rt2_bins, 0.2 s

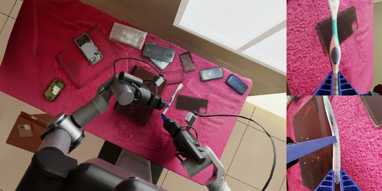R 275 -38 65, 41 58 -70, -18 -70 -69, 10. L 325 -36 64, 14 -75 -65, -9 -66 75, 9. Camera 276 60 1075, 4 3 -100, 42 -91 -1

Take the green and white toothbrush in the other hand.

0 128 128 128 128 128 128 178 128 128 128 128 128 129 255
